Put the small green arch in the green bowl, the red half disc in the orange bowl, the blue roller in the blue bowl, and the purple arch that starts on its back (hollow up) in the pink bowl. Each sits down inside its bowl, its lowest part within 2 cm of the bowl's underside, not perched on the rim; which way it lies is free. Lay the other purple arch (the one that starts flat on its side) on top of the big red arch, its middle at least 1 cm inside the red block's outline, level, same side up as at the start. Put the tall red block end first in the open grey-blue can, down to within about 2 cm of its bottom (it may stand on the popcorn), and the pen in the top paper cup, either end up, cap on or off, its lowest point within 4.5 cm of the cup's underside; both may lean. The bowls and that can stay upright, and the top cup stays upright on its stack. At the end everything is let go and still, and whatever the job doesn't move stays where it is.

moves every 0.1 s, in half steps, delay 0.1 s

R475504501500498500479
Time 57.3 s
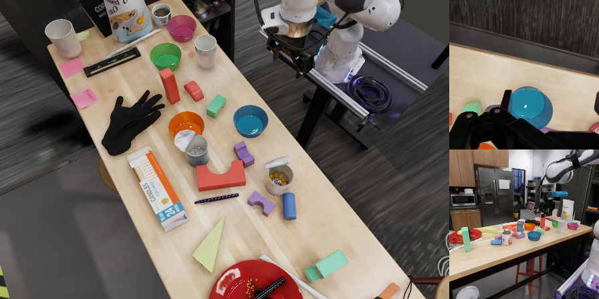C564 R546693413504600502569499427088e627605494

R452510500500494500479
R425520500499490503482
R402528501501488502492
R400530502501486502500
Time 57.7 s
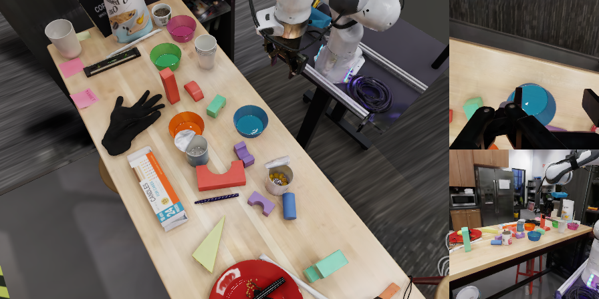C564 R542695413504600501570498429067e625604492

R396534501503486501500
R396538501501486502500
R402538501501486502500
R402542501501486502500
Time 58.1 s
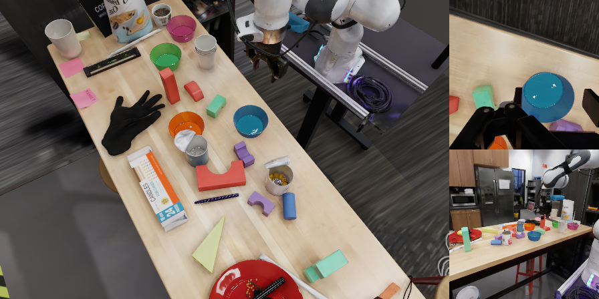C564 R529700413503600500574498433067e617601485

R400544502503484503500
R404542500503486503500
R402546501503486503500
R402550501501486504500
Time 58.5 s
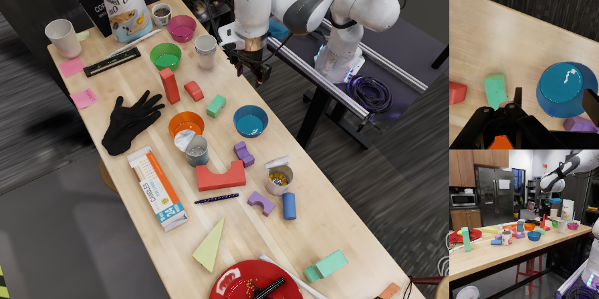C564 R518707413503600500578498437067e607601478

R406548502501486504500
R408554501501484502500
R412554500501486502500
R418552498498486501500
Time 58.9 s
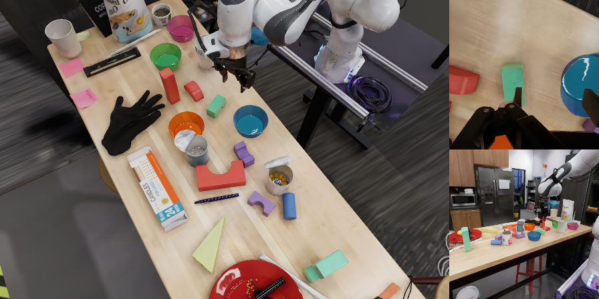C564 R506715414501600501581500442067e598601471

R436540495498490501500
R448536495498492501500
R460532493498494501500
R467530495498494501500
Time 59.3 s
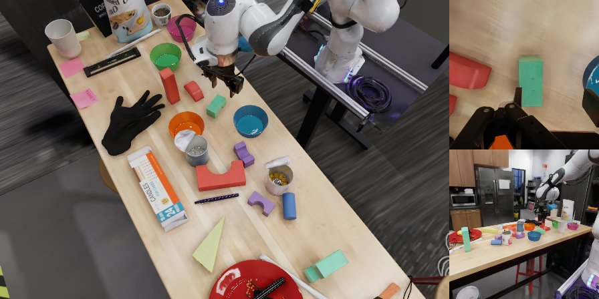C564 R498722414501600502584500445067e591603465

R472528496496494501500
R474524498496494501500
R476520497
R477516499
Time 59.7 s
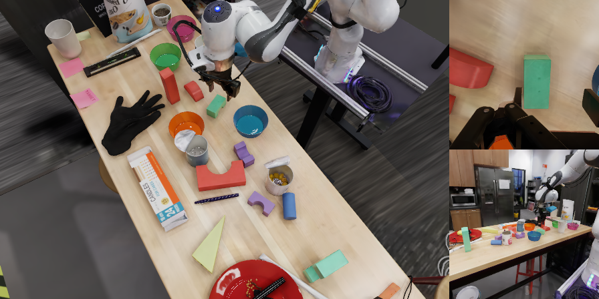C564 R496727414500600502585500447067e588604462

R477516499
R477516499
R479512498
R482508497
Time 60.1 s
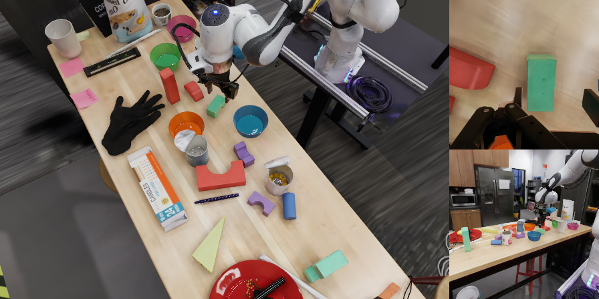C564 R495729414500600501585500447067e586605461

R484502496
R487498498
R487498498
R487498498
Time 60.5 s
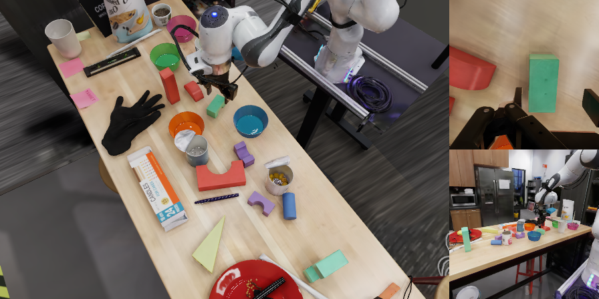C564 R494730414500600501585500448067e585606460

R489498499
R492500500
R496500499
hold
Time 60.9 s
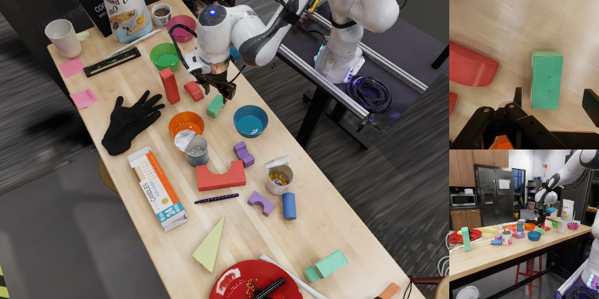C564 R493730414500600500585500448067e585606460

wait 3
R502516499
R500532500
R502544499
R503550501
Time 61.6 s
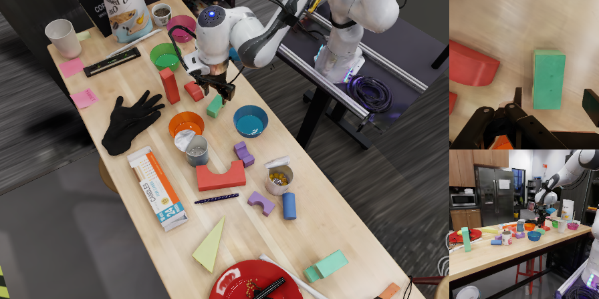C564 R492732414500600500585500448067e583606459

R505546503
R507536502
R507528502
R509522501
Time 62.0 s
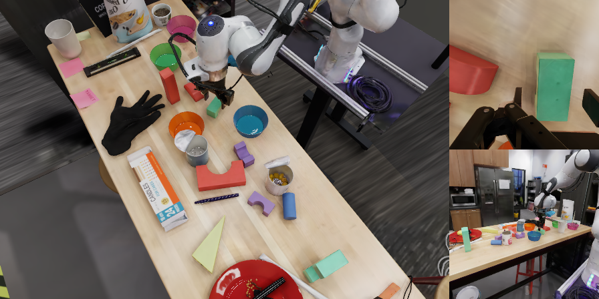C564 R492738414500600501585500448067e580608457

R509520501
R511518501
R511518501
R511518501
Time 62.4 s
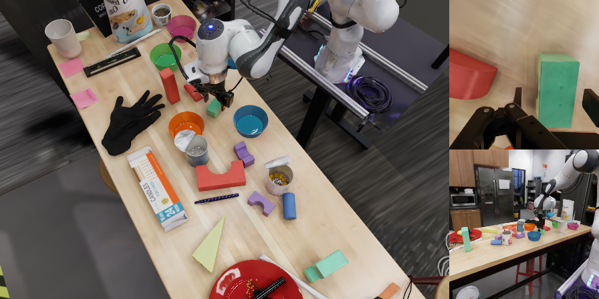C564 R491741414500600501585500448067e579609455

R511514501500498500460
R511508501500498500460
R511504501500498500460
R510502499498498501460
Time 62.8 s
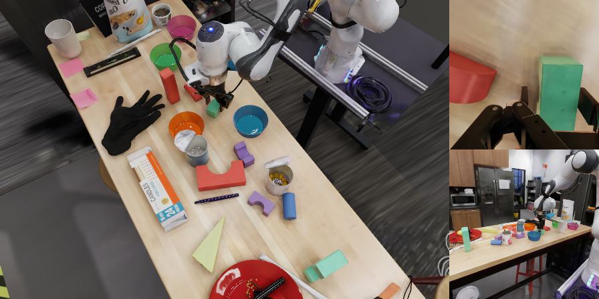C564 R491743414500600501586500448051e578610455

R510500499498498501460
R510500499498500501463
R511500501499500498470
R509498501499500498470
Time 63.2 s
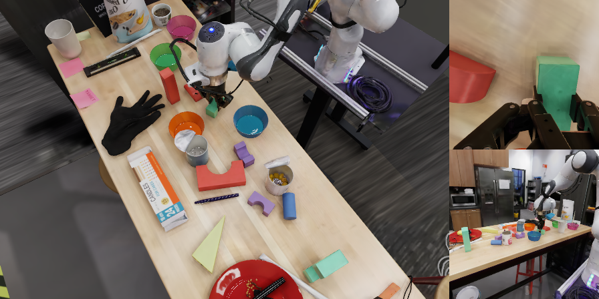C564 R492743414500600501586500449030e578610455

R507496502500500500470
R505496503
R505496503
R503496501
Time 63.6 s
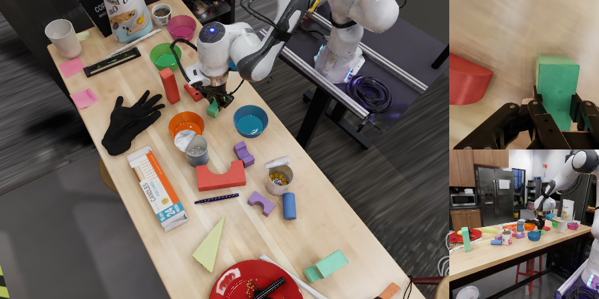C564 R492743414500600500586500449030e578609455

hold
hold
hold
hold
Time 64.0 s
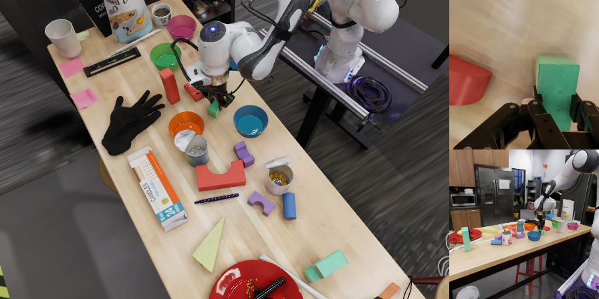C564 R493743414500600500586500449030e579609455

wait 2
R503474503
R508448506500502500490
R500410519500510500490
R495380533501518497490
R469376556503526497490
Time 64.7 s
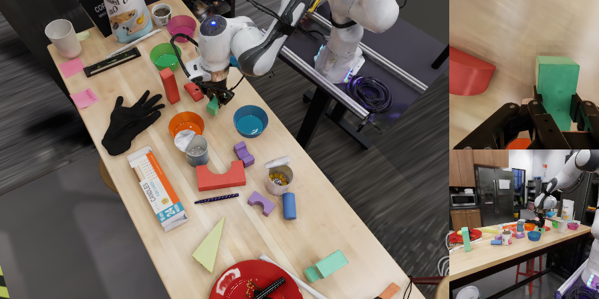C564 R492737414499600499585500448030e581607458

R445382573503528497490
R432414578503526497490
R427444577505524496490
R430468570505522496490
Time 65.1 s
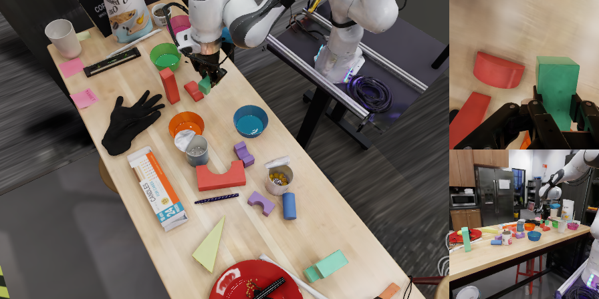C564 R485719424499600498579500438030e587604465

R428484564505520496490
R425492563505520494490
R421498564505520494490
R419504563505520494490
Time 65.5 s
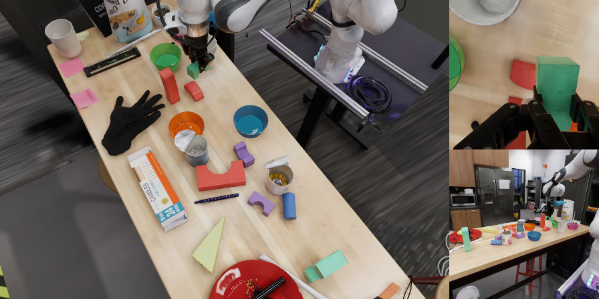C564 R476715435498600499572501431030e584605466

R418508561502520493490
R420512560502518493490
R420516560502518493490
R418520561502516493490
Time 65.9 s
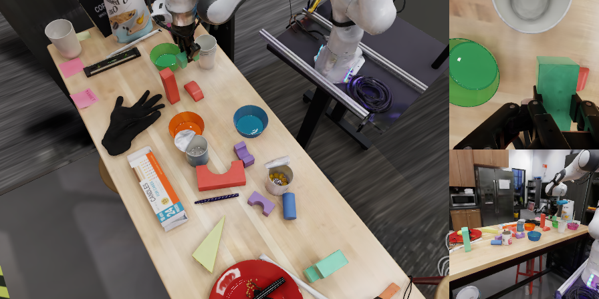C564 R466715446498600500565501424030e578607465

R420522560500516494490
R420526560500514494490
R422530560500514494490
R427530554500512494490
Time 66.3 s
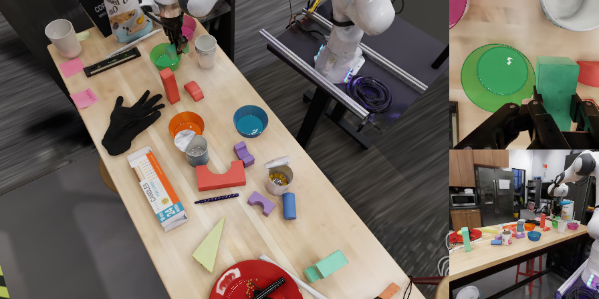C564 R457717456498600500557501418030e571611464

R438526538501510496490
R449530526501508496490
R459532515501506496490
R466534511500504494490
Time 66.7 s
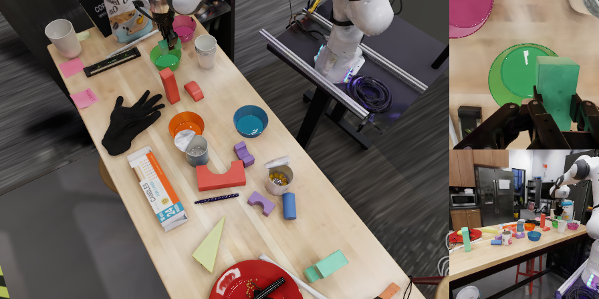C564 R450720464498600500552501415030e564615463

R469532509501504496490
R471530509
R475526506
R475522506499502496490
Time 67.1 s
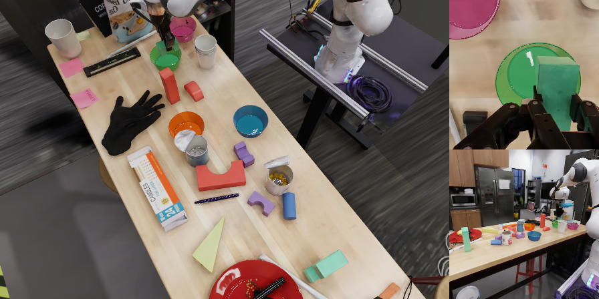C564 R447724466499600500550501413030e560618463

R474522504
R475522506
R478520503499500498490
R481516500
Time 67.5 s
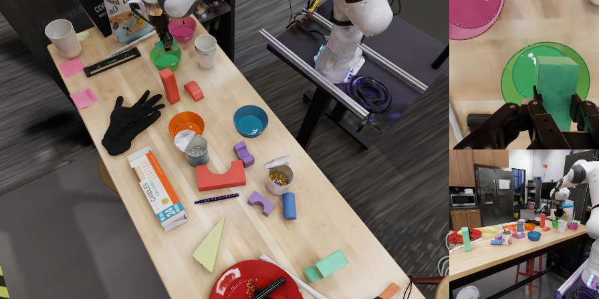C564 R446726468499600500549500413030e559619463

R484512495
R484510495
R486508494
R488510495
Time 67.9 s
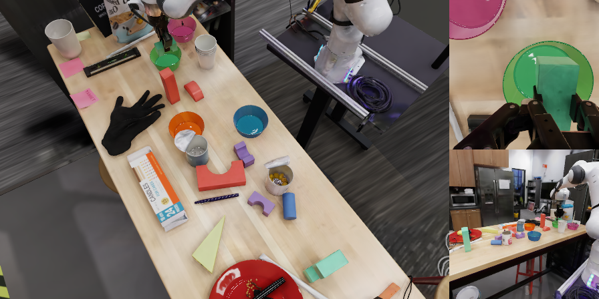C564 R445727468499600500549500413030e557620463

R491508499
R497504499
hold
R504496499
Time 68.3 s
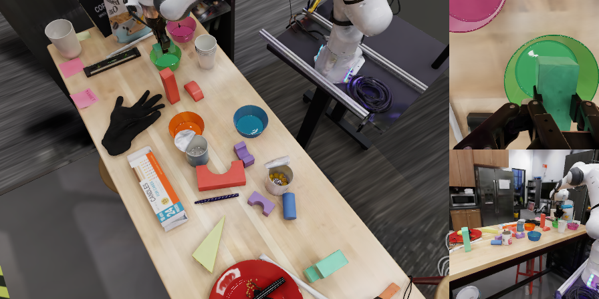C564 R443728468500600500549500413030e556622462

R505496496
R504496499
R504498499
R504498499
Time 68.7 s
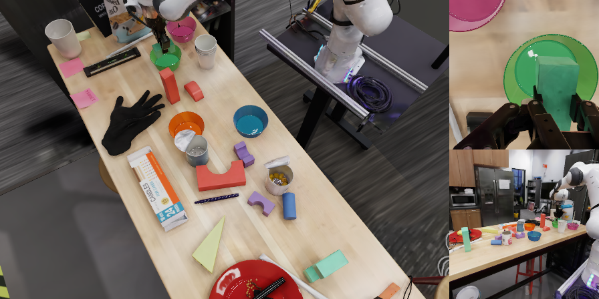C564 R443728467500600500549500413030e555622462

R504498501
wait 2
R504516499
R506532498
R506546498
R501554497
R495554497
R491546499
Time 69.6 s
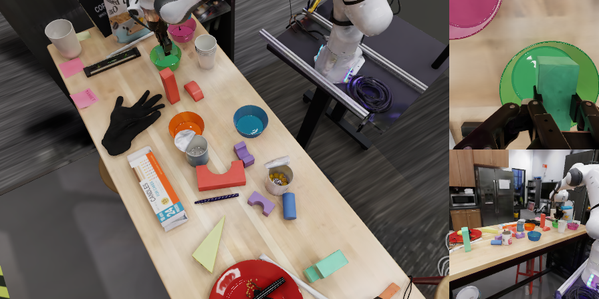C564 R445732468502600500549499413030e555623461

R491538499
R491532497
R491530497
R491526497
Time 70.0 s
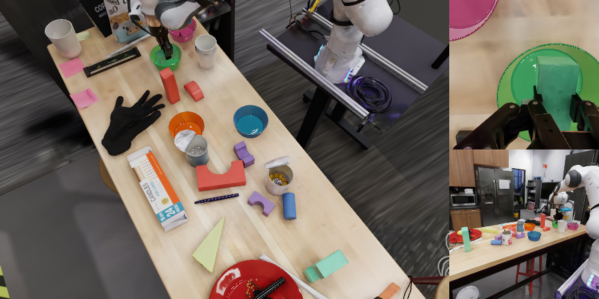C564 R445737468502600500549499413030e553625461

R491528499
R491528499
R493524498499500504522
R493518498499500504522
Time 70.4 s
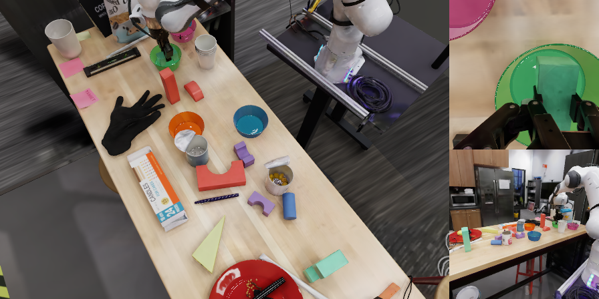C564 R445739468502600500549499413030e552626460

R491514499499500504522
R491512499499500504515
R491510499499500504506
R494510500
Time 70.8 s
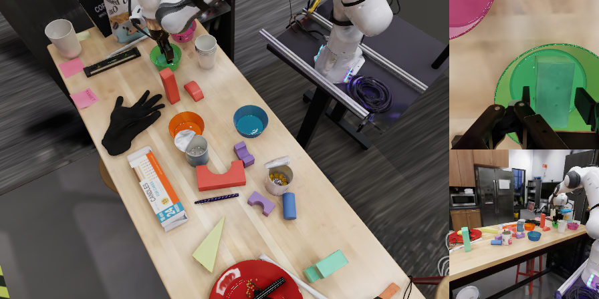C564 R444740467502600500549499413052e552626460

R496508501
R499504503
hold
hold
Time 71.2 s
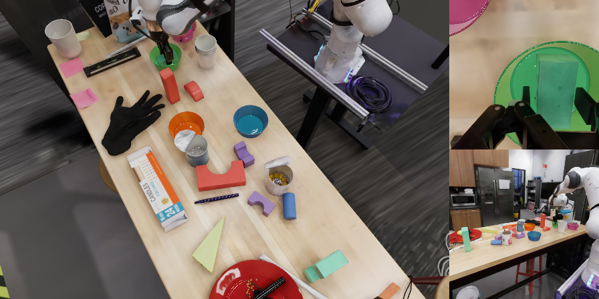C564 R444741467500600500549500413052e552626461

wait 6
R506470500
R511442501
R515400495500498500500
R524364490501496497500
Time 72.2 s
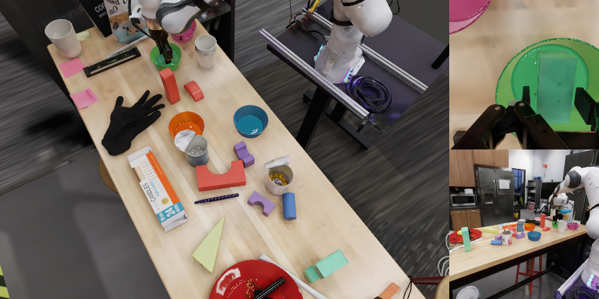C564 R443738467499600499549500413052e553625461

R529348472503494497514
R530344455503494497514
R531360430505496494512
R532378413505498494500
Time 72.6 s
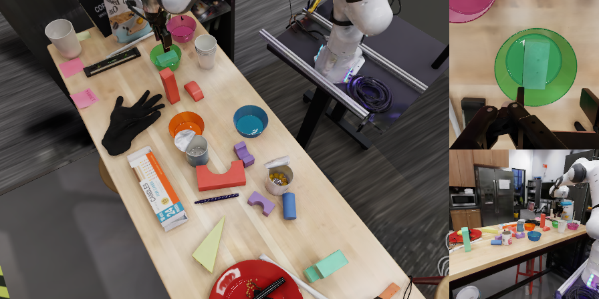C564 R445717462498600498553499415065e560618463

R529410410506498494500
R525434413507500496500
R523450418507500496500
R518470449507502496500
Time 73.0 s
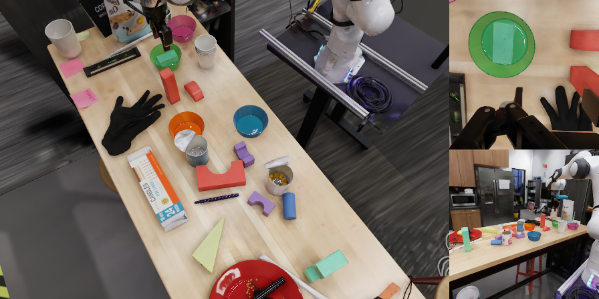C564 R448702445498600497556498417066e566614461

R517476447507502496500
R518480444507502496500
R518480438507502496500
R518480442507502496500
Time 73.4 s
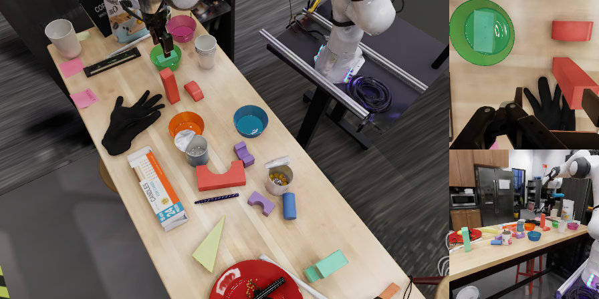C564 R450700436499600497558498418066e567614459

R515494454507504496500
R511508467507504496500
R510516478507504496500
R508520485508504498500
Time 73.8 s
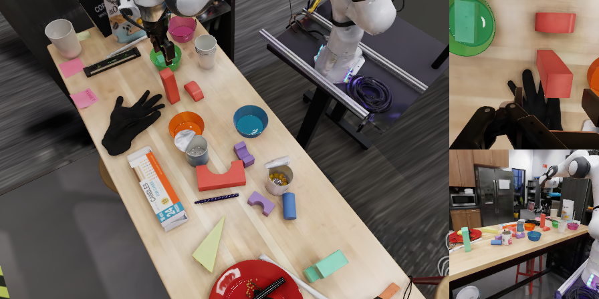C564 R452699429499600497559498419066e568614457

R505522488508504498500
R503520489508506498500
R503520489508506500500
R501520489506504500500
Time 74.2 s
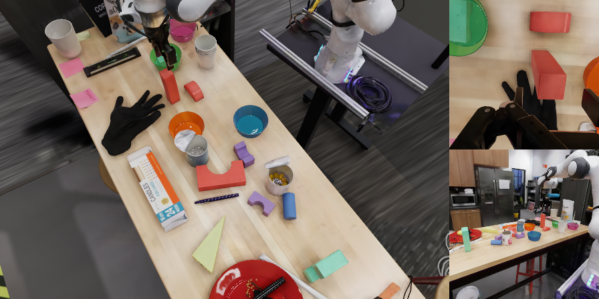C564 R453701426500600497559498419066e567615457

R500518487506504500500
R500516492506504500500
R499512496506506500500
R497510499507506502500
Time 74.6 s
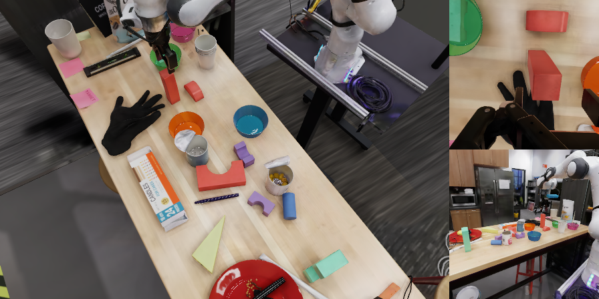C564 R453703424501600498559497420066e567615456

R496506501507506502500
R497506503507506502500
R497506503504504501500
R497506503
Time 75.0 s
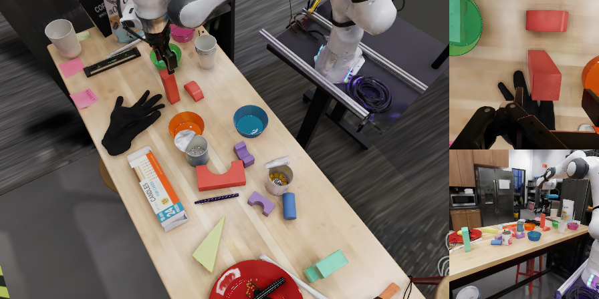C564 R453703424501600499559498419066e567615455

R497506503
R497504503
hold
hold
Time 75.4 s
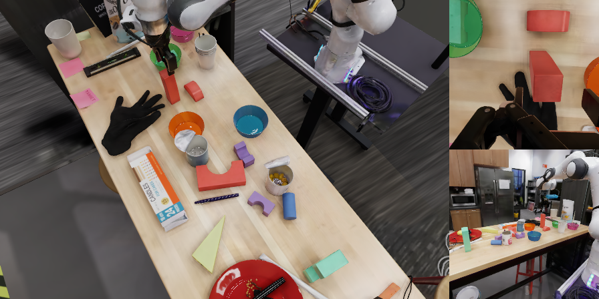C564 R453704424501600500558499418066e566616455

hold
hold
hold
hold
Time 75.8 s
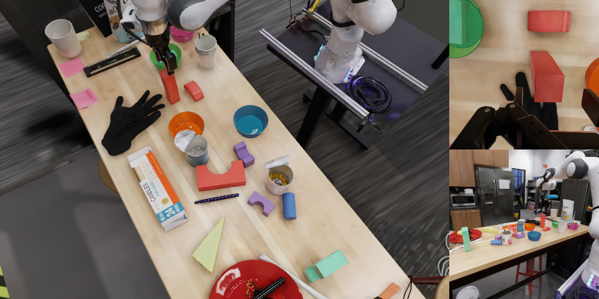C564 R453704424500600500558500418066e566616455

hold
R499514498
R499532498
R499546498
R502552499
R504550499
R505538496
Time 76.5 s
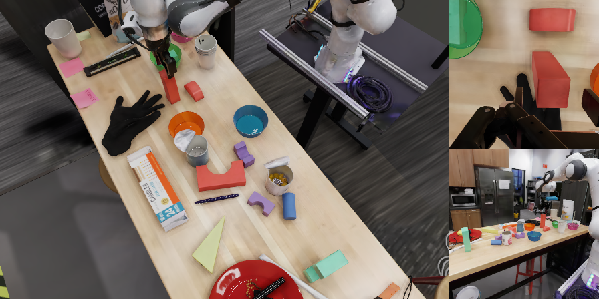C564 R452709425500600501557501418066e565617454

R505528496
R507522496
R507522496
R507520496
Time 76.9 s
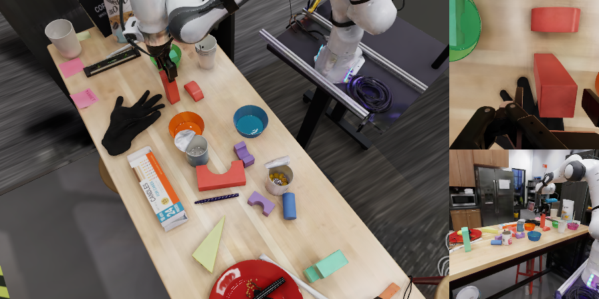C564 R452714425500600501557501418066e564618453

R507520496
R506522494
R506516494497498499460
R506512494496498499460
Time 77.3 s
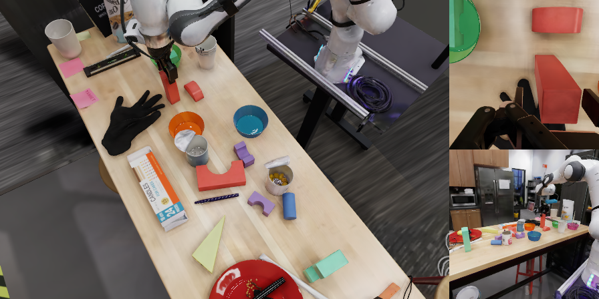C564 R452716425500600502557501418065e564618453

R506508494496498499460
R506506494496498499460
R507504496496498499460
R509504495496498499465
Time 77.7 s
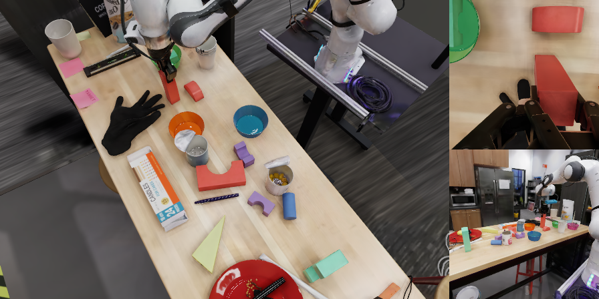C564 R452717425500600502557502418033e564618453

R509504495496498499471
R509502495496498499471
R507500496497498499471
R507500496
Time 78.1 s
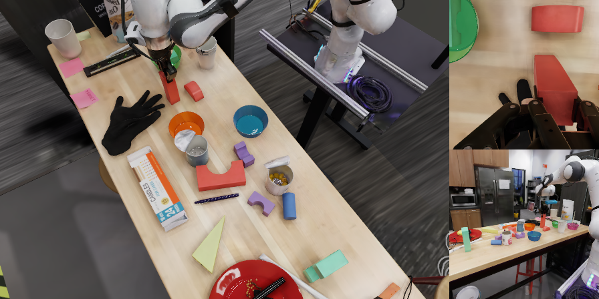C564 R452717425500600501558501418030e564618453

R506500498
R504500501
hold
hold
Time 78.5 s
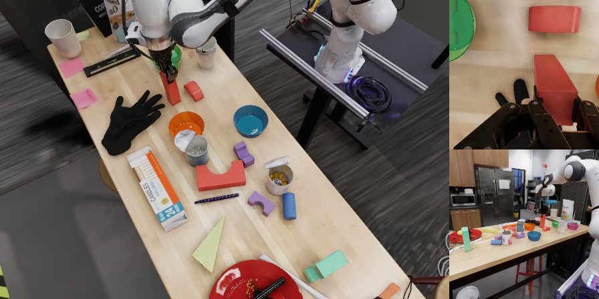C564 R453717424500600500558500419030e564618453

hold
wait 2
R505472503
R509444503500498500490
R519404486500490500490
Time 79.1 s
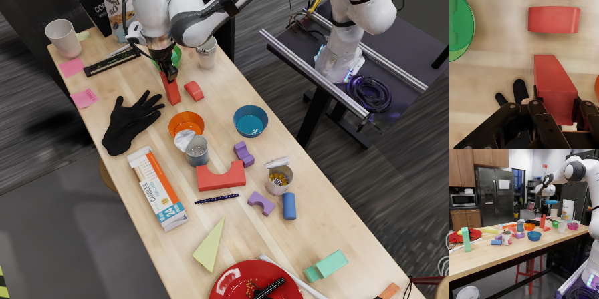C564 R453716424500600500558500419030e565617454

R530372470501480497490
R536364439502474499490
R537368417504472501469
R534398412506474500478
